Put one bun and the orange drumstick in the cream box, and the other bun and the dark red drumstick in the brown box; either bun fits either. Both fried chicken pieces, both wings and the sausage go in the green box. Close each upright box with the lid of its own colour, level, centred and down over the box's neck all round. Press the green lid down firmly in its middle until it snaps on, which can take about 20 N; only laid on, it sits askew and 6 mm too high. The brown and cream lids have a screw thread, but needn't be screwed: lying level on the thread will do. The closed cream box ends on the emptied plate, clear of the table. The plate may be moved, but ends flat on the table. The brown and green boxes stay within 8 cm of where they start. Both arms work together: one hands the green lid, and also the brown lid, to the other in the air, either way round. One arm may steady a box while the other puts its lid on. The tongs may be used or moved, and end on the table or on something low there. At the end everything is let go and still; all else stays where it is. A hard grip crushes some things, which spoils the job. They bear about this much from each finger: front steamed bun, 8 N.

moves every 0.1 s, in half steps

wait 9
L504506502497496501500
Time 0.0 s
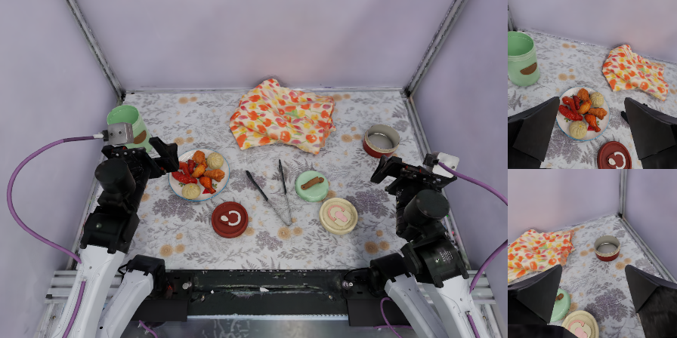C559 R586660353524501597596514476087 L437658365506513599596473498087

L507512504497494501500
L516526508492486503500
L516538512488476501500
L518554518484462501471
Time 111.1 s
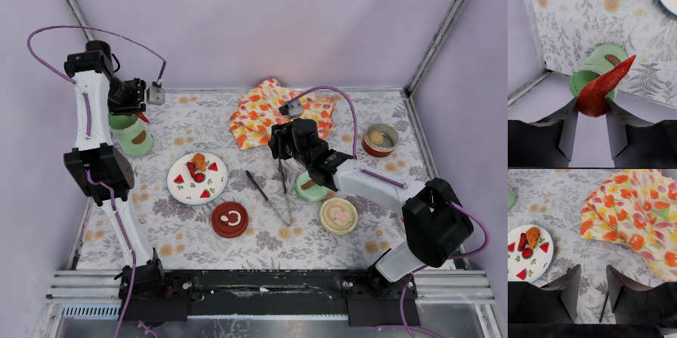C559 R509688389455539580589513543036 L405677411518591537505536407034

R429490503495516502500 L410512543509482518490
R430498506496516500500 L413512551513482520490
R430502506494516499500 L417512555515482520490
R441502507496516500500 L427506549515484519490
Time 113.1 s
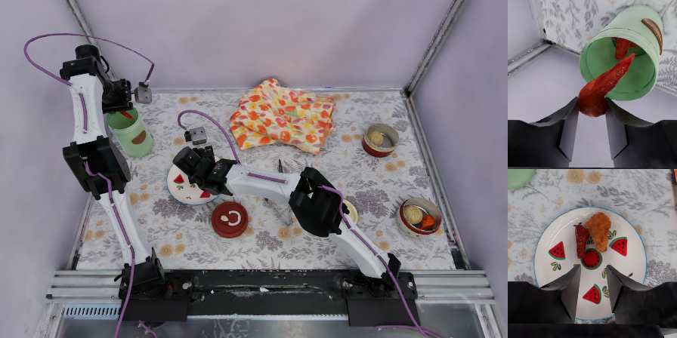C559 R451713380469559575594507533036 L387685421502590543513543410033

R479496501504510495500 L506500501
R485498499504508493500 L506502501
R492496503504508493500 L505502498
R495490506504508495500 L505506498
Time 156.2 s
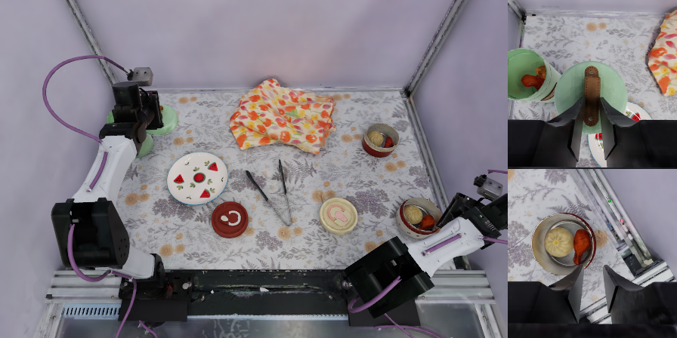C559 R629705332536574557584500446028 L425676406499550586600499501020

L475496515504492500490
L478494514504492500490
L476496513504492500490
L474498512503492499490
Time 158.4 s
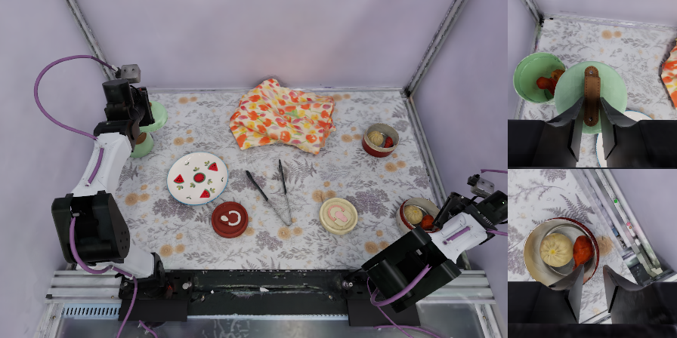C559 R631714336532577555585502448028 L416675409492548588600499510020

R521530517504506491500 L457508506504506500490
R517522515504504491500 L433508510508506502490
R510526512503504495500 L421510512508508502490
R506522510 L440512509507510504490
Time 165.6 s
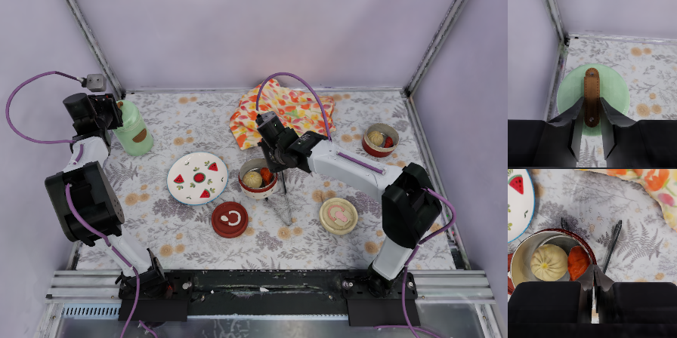C559 R508701377476579556591498542002 L389684418494534594600499507020

R387474545513472511498 L504518493493500496490
R413468538513478511498 L504518493493500496490
R412466535512478512498 L504518493493500496490
R408468533512476512498 L502518492493500496490
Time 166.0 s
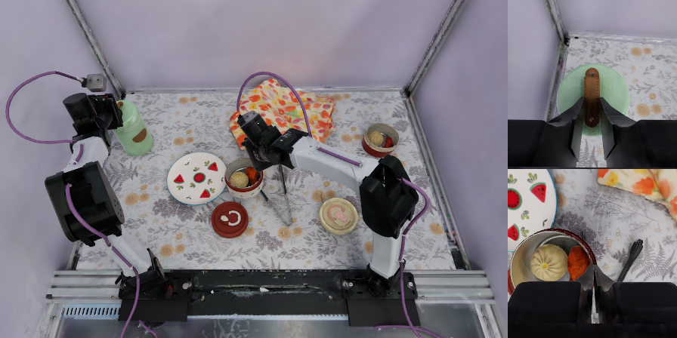C559 R497703380470579553586499551002 L389684418494534594600499507020

R392470539512472512498 L502518492493500496490
R414474531511476510498 L504518493493500496490
R414478527509474509498 L504518493493500496490
R414474527509474509498 L504518493493500496490
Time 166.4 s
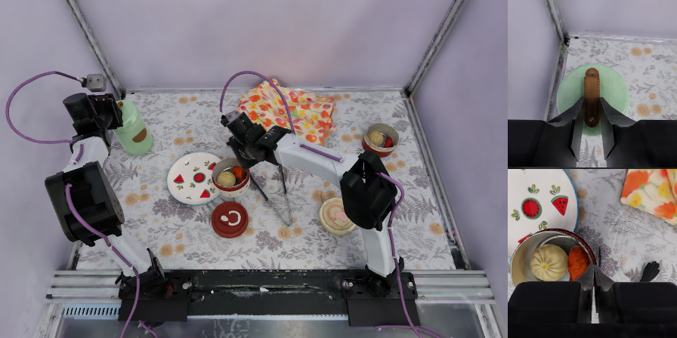C559 R485706383464579550580499559002 L389684418494534594600499507020

R404470533511474510498 L504518493493500496490
R414472525509476509498 L504518493493500496490
R430478515506478505498 L504518493493500496490
R444476510505480504498 L502518492493500496490
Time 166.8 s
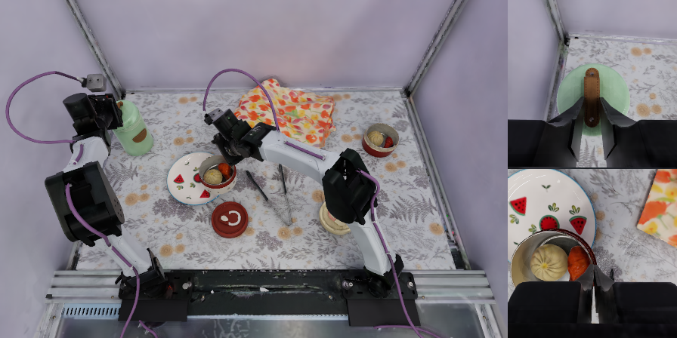C559 R474707386458577548575500566002 L389684418494534594600499507020

R449472513506482505498 L502518492493500496490
R454470513505484507498 L504518493493500496490
R459470511505486507498 L505516494493500496490
R462470510505486507498 L504518493493500496490
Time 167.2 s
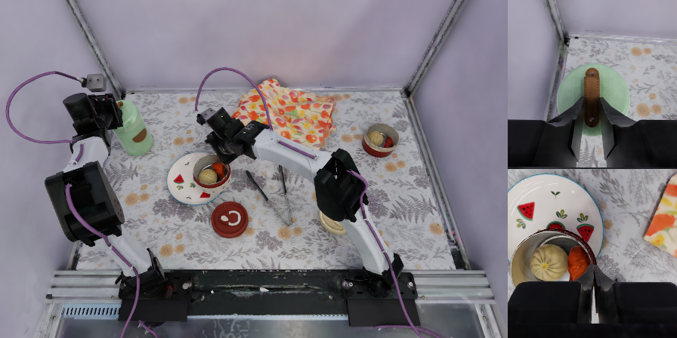C559 R470708387456578545571500570002 L389684418494534594600499507020

R464470509506486505498 L502518492493500496490
R465470508506488505498 L502518492493500496490
R465470508507488508499 L504518493493500496490
R468470507507490508499 L504518493493500496490
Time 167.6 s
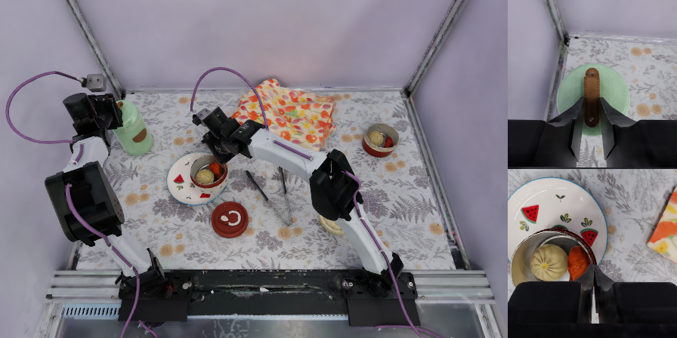C559 R467709388455578544569500572002 L389684418494534594600499507020

R474468507505490507498 L504518493493500496490
R476464508507492508499 L504518493493500496490
R480462508507494508499 L504518493493500496490
R483464507507494508499 L504516493493500496490
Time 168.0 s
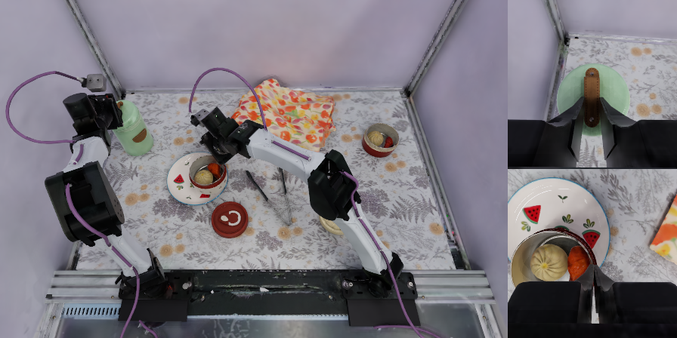C559 R466709388454578543568500573002 L389684418494534594600499507020

R483464507507494508499 L504518493493500496490
R483464507507494508499 L504518493493500496490
R483466507505494507499 L504518493493500496490
R487472505505496507499 L502518492493500496490
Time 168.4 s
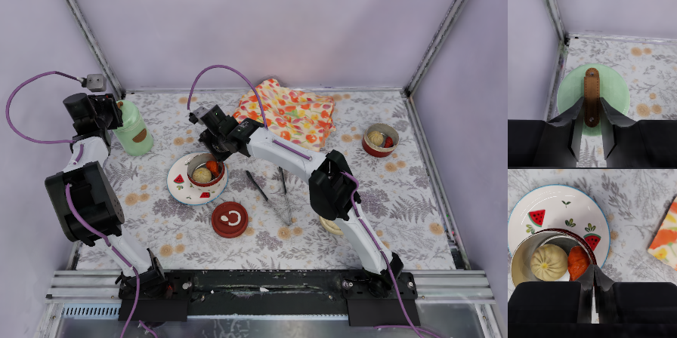C559 R464706389452576544567500574002 L389684418494534594600499507020

R492484503 L502518492493500496490
L502518492493500496490
L504518493493500496490
L504518493493500496490
R492504503 L505512494493500496490
R484508506 L503506495493500496490
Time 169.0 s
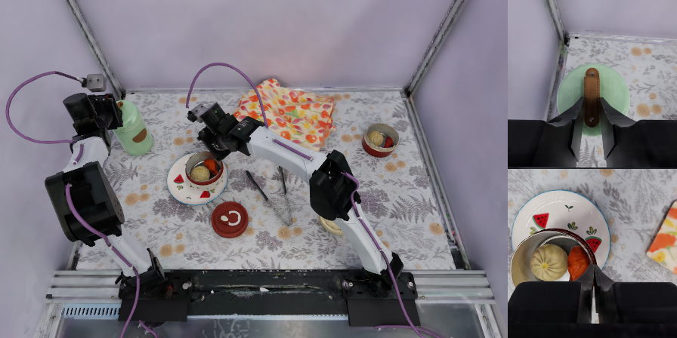C559 R464705389451575544566500575002 L389684418494534594600499507020

R468518511 L502492496493500496490
R456526517 L500476500493500496490
R462540515 L500462504495500497490
R476548508495504496499 L501450507
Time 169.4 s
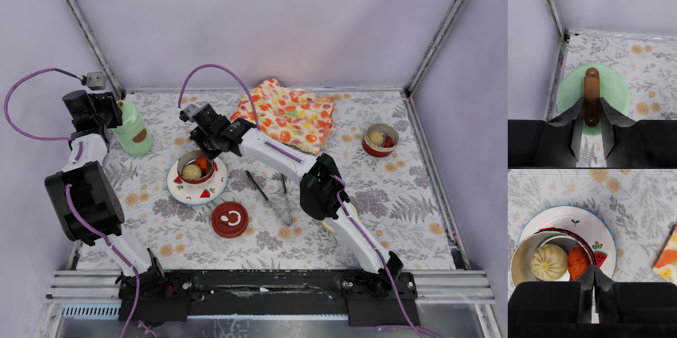C559 R457706391448573545565500576002 L389684418493537593600499508020

R495550502495504493499 L501448507
R503544504495504496499 L499438511506502501490
R505534503 L499424515514504503490
R505530504 L498426517518504504490
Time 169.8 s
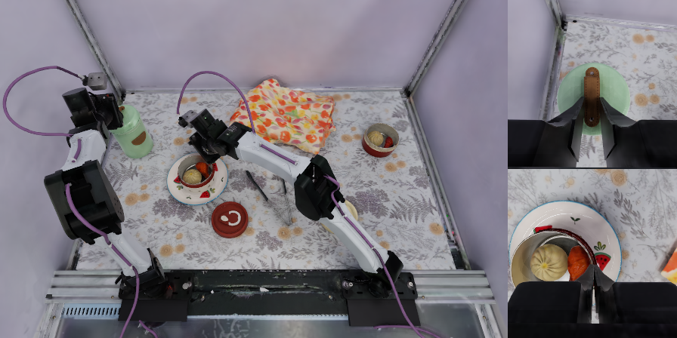C559 R455713391449575543564500576002 L390687416494546589600497508020

R505526504 L498426519521504503490
R502512505 L498426519521502503490
R501506507501506503499 L498426519521502503490
R504508506 L498426519521502503490
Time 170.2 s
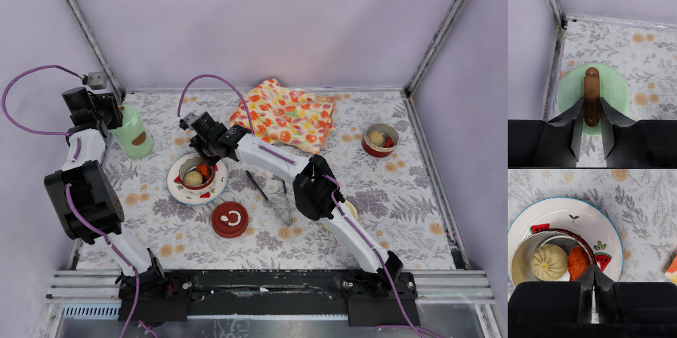C559 R456716391450575542564500576002 L389686416494546589600497508020

R505510504 L498430519521502503490
R504510506 L497442516518502504490
R504510506 L499454511516502503490
R502508505 L500462509514502503490
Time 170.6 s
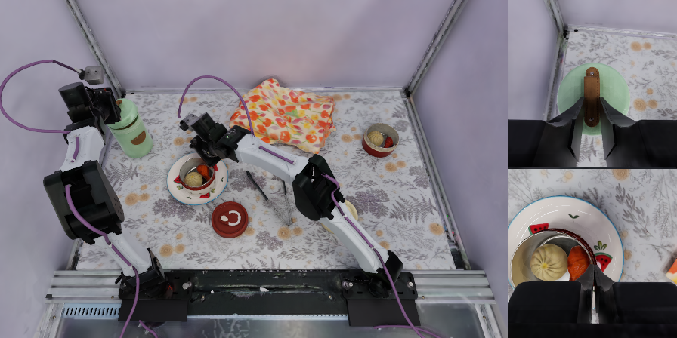C559 R456717391450575542564500576002 L389681418494542591600498507020

R503508504 L500470504511502501490
R505506504 L499476502506500501490
R505506504 L498484499
R505504504 L499488497
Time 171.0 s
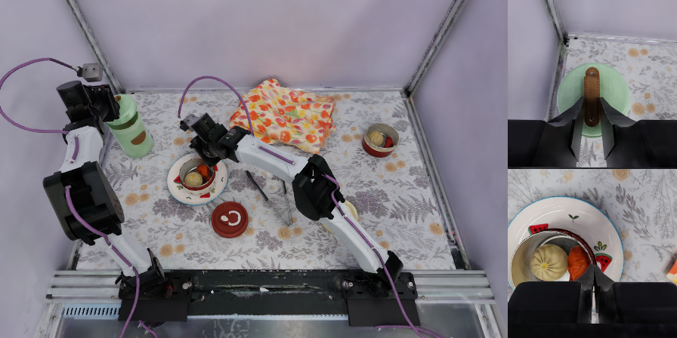C559 R456717391450575543564500576002 L389679419495539592600498507020

R505504504500506500521 L499496497
R505504503500504500521
R505502503500504500518 L498498499
R509504500 L500492500
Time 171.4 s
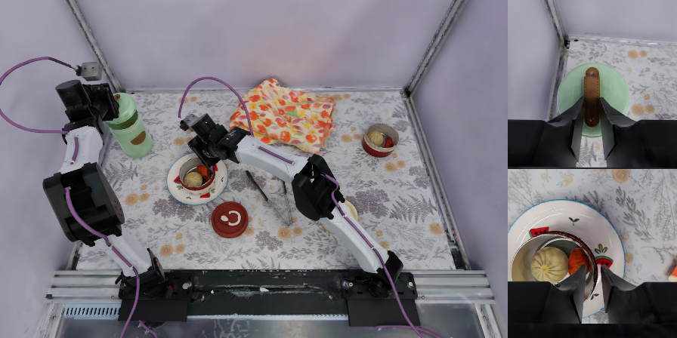C559 R455717391449574543565501576022 L389677419495538592600499507020

R506490501 L507474499496498500490
R503476504 L518462495492498498490
R503454504 L538464490486498497490
R503436504 L558470486484498497490
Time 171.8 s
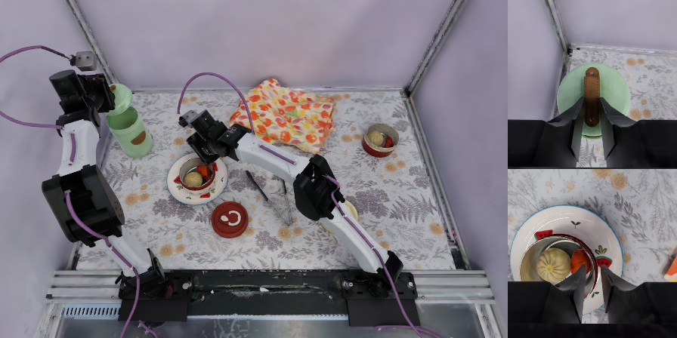C559 R454711392447572545566501575022 L390667420494535593600500507020

R518436495496502494500 L581496484479498497490
R535452484493502488500 L591522482478496496490
R542492478488502483500 L566538483478494496490
R557500470487504480500 L559554484479492497490
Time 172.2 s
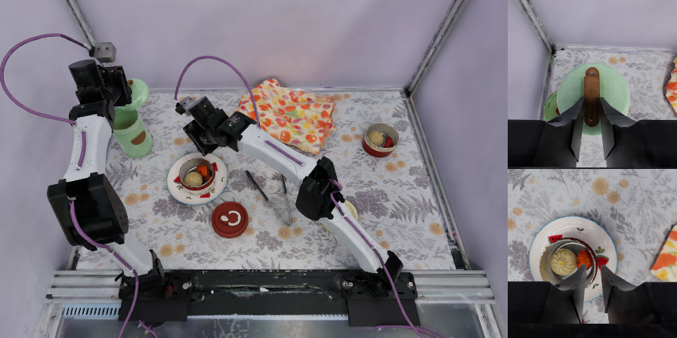C559 R455700391447571545566502575022 L405663420497538592600499503020

R568478466490504484500 L554564484479492497490
R569458467495504488500 L551568482481490498490
R576432468498504495500 L556572485480492499490
R578428467 L554572486480492499490
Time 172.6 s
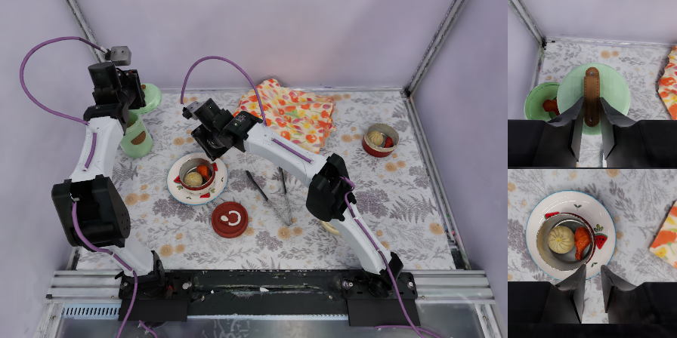C559 R464698384452577542566501575022 L414668419497542591600498505020

R573448473501504498500 L539564488484492501490
R576468477499506497500 L524558487487492500490
R576480481499506497500 L514552489487492500490
R583496476496506494500 L507544490490492502490
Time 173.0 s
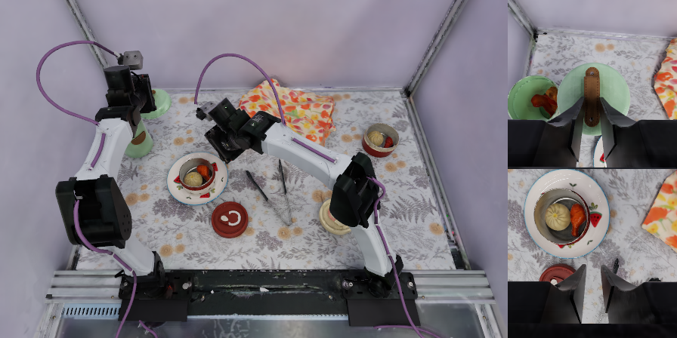C559 R475693378454579541568501574022 L418672418496545589600498506020

R586494473496506494500 L506536492492494503490
R585488472 L506536492492496503490
R583492471499504497500 L504534493490496502490
R584498470497504496500 L502532492493496501490
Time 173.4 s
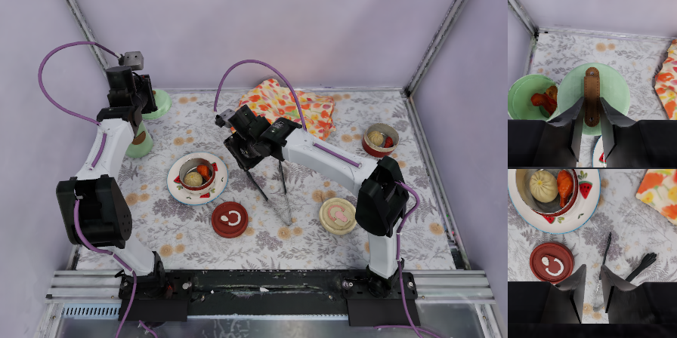C559 R488693372458581540570501572022 L419672418495546589600498507020

R580502472495502496500 L502532492493496501490
R578510471495502493500 L504532493492498503490
R580514468493500492500 L501528494492498503490
R580516463491500491500 L502518496
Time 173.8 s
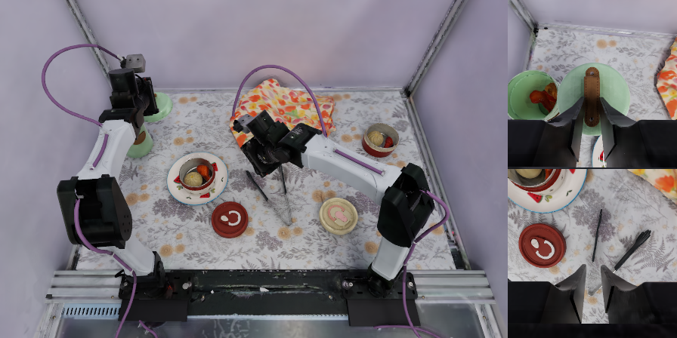C559 R500694367461583540572500569022 L419674418494547588600498508020

R581516462491498491500 L499514497
R583516458490498488500 L499514497
R583516458489498486500 L498510499
R578518458487496485500 L500508500
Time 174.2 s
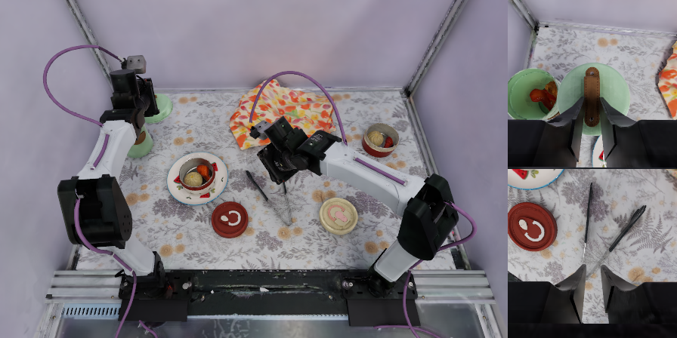C559 R511695362464585539574500567022 L419675417493548588600499509020

R559518466488496488500 L500506500
R553518468486496487500 L500506500
R549518468486494487500 L500504500
R549518468486494487500 L500506500
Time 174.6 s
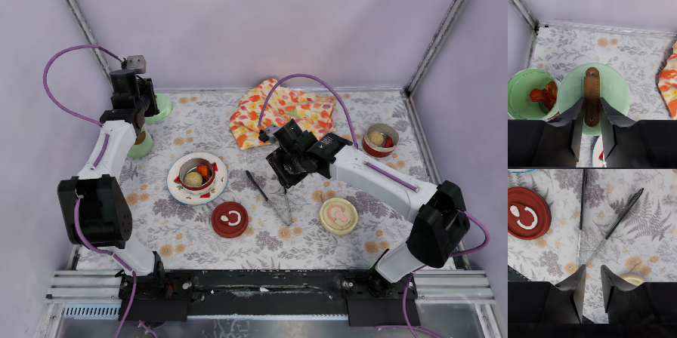C559 R517695359466586537574500567022 L419675417493548588600499509020

R549516468488494488500 L502506501
R543514472488494488500 L502504501
R537514474488496488500 L502504501
R531516477490496488500 L500504500
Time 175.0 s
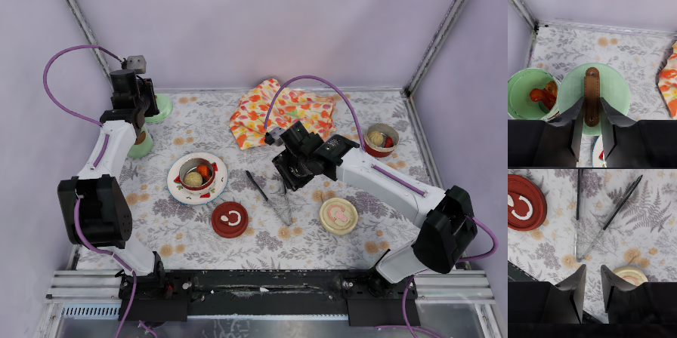C559 R521695357467587536574500567022 L419676417493548587600499509020

R533516478488496488500
R534516476490496488500
R536512477490496488500
R532512480489494490500
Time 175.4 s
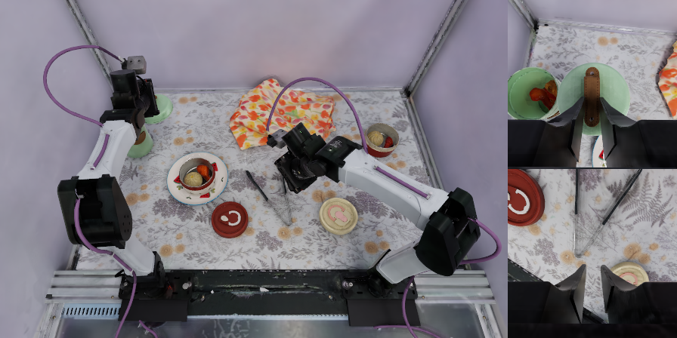C559 R523696355469588535575500566022 L419676417493548587600499509020

R527512482489494490500
R522514486491494491500
R519514485491494491500
R519514485491494491500
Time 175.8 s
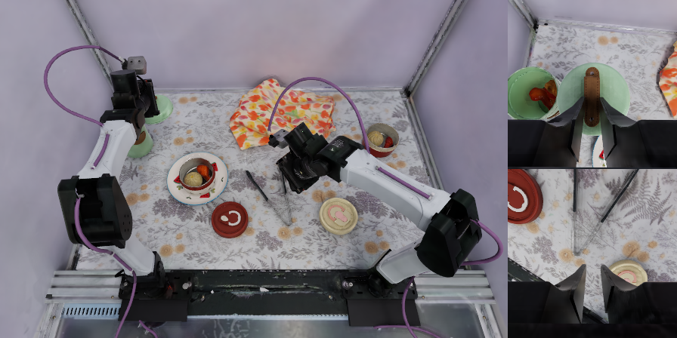C559 R524695355469589535575500567022 L419676417493549587600499509020

R518514486491494491500
R515512487493496492500
R512510490494498495500
R505508494
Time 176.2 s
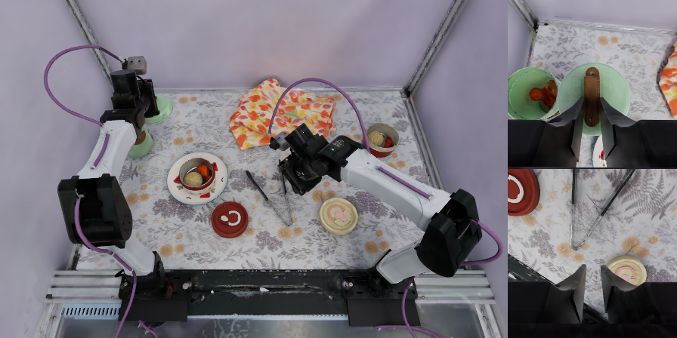C559 R526696353471590531573500568022 L419676417493549587600499508020

R504506497
R500504500
hold
hold
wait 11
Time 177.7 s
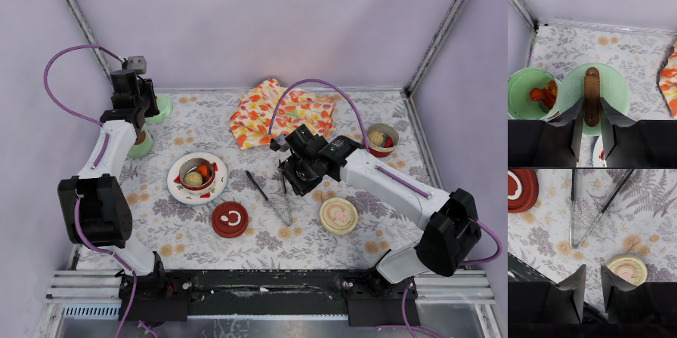C559 R526697353472591530573500568022 L419676417493549587600499508020

hold
L492500498
L481500498503500499490
L458502495504500500490
L436502491509500500490
L415502487511500501490
L410506485513500502490
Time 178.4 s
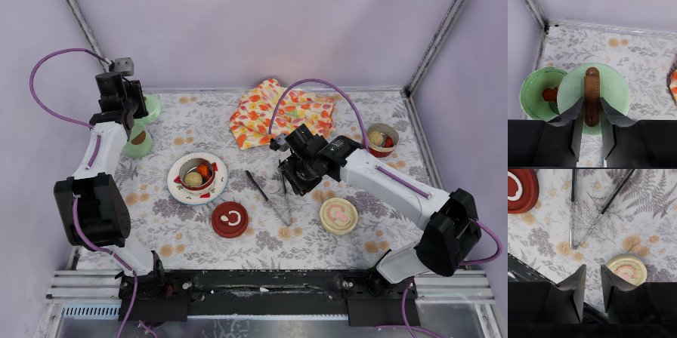C559 R526697353472591531573500568022 L408677416491547588599499511020

L431500486513504502490
L435494488514506503490
L434492490516508503490
L451494492514508503490
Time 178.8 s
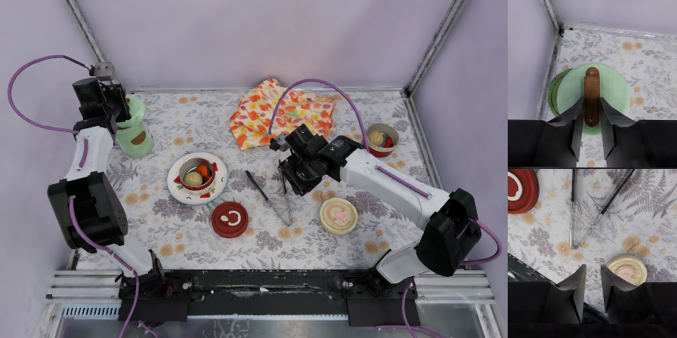C559 R526697353472591531573500568022 L396677415490543590599499512020

L453508492513506502490
L461520494511508501490
L472534498509508500490
L478544500506506501490
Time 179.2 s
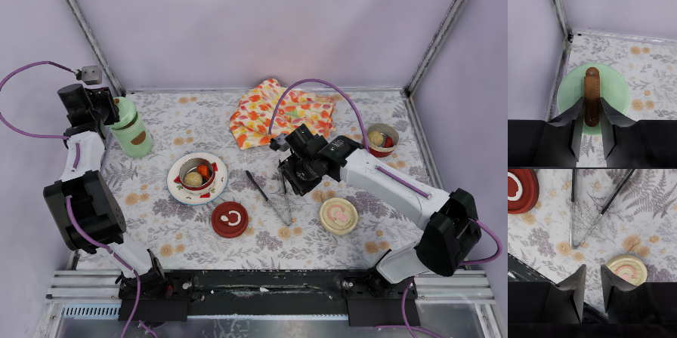C559 R526697353471591531573500568022 L389678414490539592599499511020

L492546503
L501542503
L502528501
L500520500
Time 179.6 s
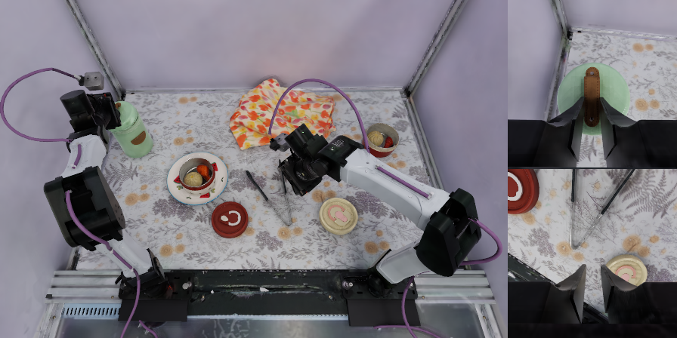C559 R526697353472591531573500568022 L389682415491539592599499510020

L501516498
L500516496
L500520496
L502520496
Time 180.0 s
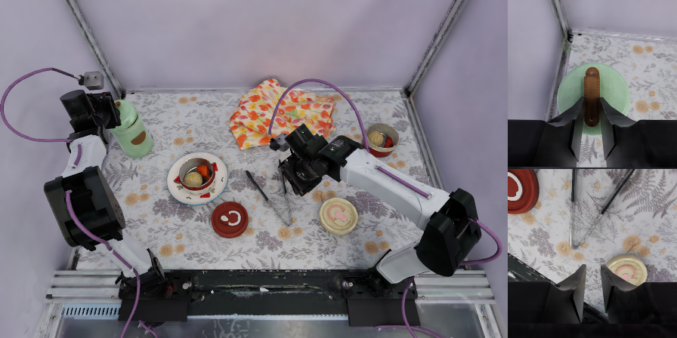C559 R526697353471591531573500568022 L389682415491537592600500510020

L501520498
L500520500
L499516506
L497514510
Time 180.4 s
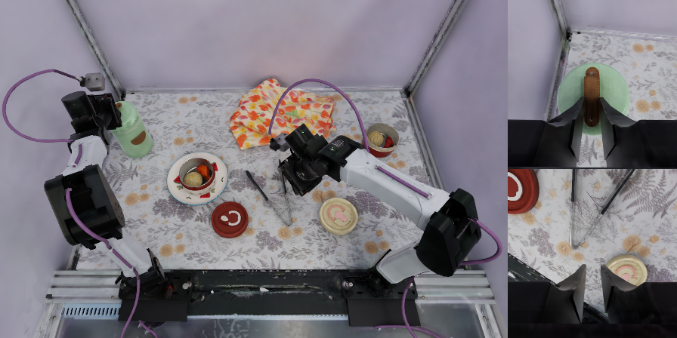C559 R526697353471591531573500568022 L389684416492538592600499509020

L498512513
L498504513
L499502511
L497502510
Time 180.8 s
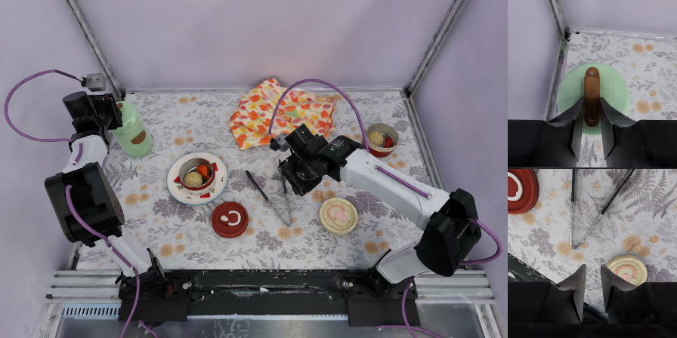C559 R526697353471591531573500568022 L389685417493538592600499508020

L498502508
L497494505
L497490505
L498492504
L498496504
L496502503
L497504501
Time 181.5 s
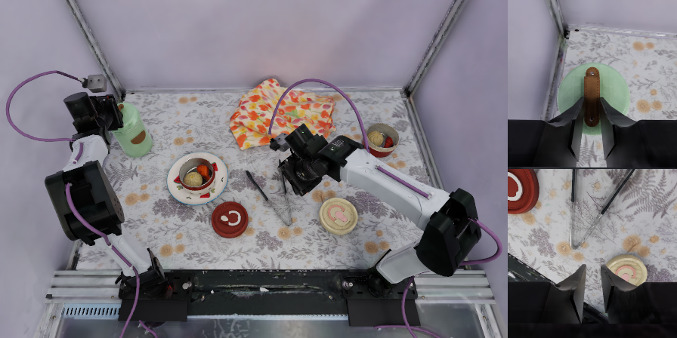C559 R526697353472591531573500568022 L389686417493539592600499508020

L497506501
L498508499
L498510499
L498510499
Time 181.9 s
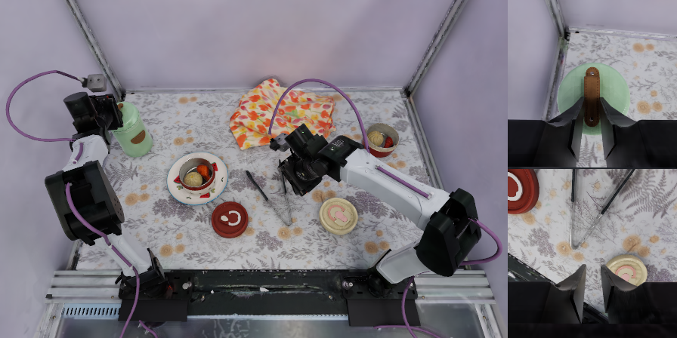C559 R526697353472591531573500568022 L389686417493538592600499508020

L499512497
L499512497
L499512497
L499512497
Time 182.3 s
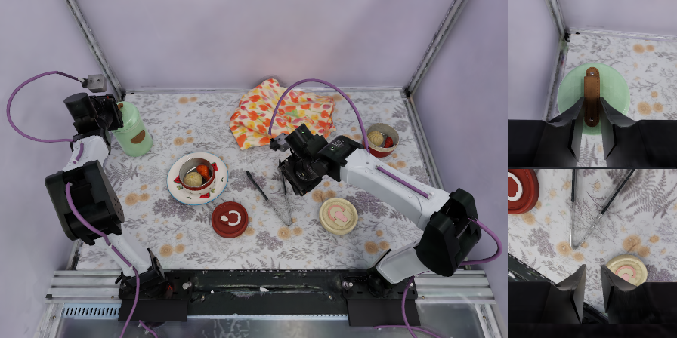C559 R526697353472591531573500568022 L389686417493537593600499508020

L499510497
L501508498
L501506498
L501506498
L501504498
L501504498
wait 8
L501502498
hold
hold
hold
hold
L501502498498500499521
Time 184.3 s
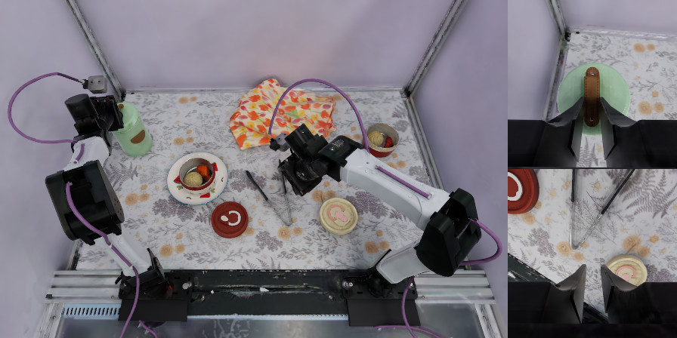C559 R526697353472591531573500568022 L389687417492537593600499508020

L501502498498500499521
L501498498498500499520
L500496500
L501482503
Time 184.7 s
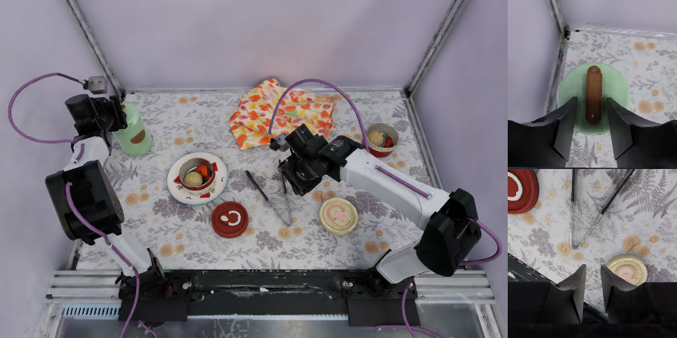C559 R526697353472591531573500568022 L389688417493538592600499508040

L501468507498500499500
L500456513493500501500
L499446520488500501500
L501454521476500499500
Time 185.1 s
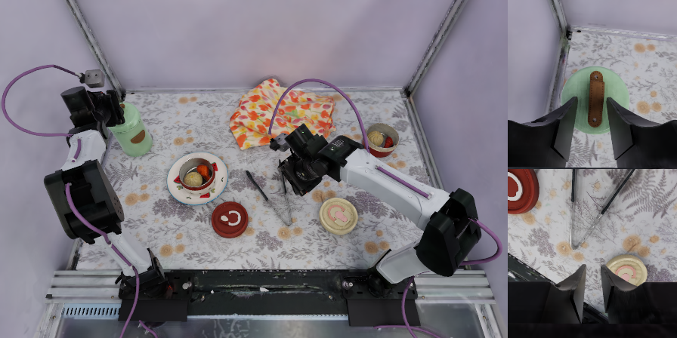C559 R526697353472591531573500568022 L388683419492541591600499510040

L506476516463500498500
L508498506451502496500
L507514495443502494500
L505522485440502495500
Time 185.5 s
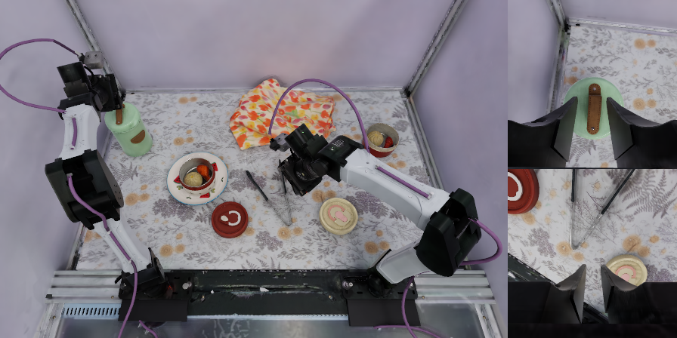C559 R526697353472591531573500568022 L388679424493557582600499510040

L506524478440502495500
L509530473446502496500
L510536469451502496500
L514544467462502497500
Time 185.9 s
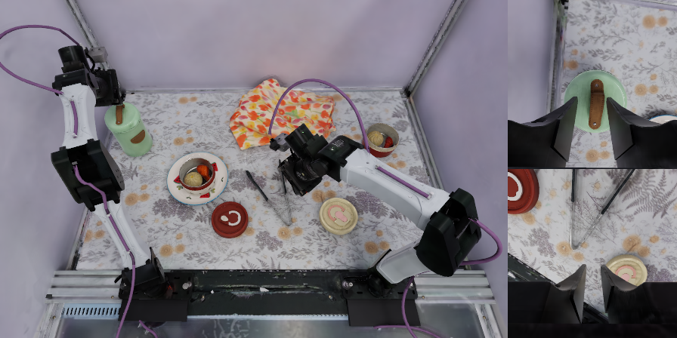C559 R526697353472591531573500568022 L387682424494574567599499510040

L511544472472502498500
L509532478484502501500
L504520487493502501500
L504514491
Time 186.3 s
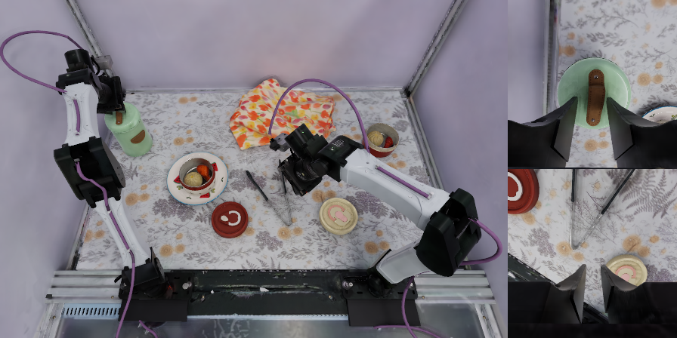C559 R526697353472591531573500568022 L388689421495580559599498511040

L504500497
L503488504503504504500
L503486504503504504500
L501490503503504504500
L501492503503504504500
L502502501
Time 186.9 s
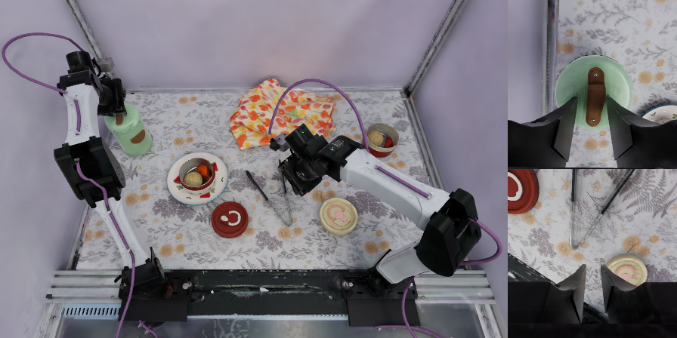C559 R526697353472591531573500568022 L388690420495581559599498511040

L502510501
L503524499
L504534497
L503546495
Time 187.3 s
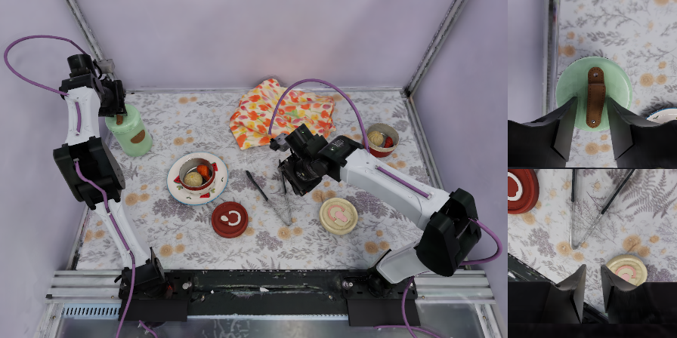C559 R526697353472591531573500568022 L388691421494579561599499510040

L504554493
L503566495
L504576493492502498500
L504578491488502497500
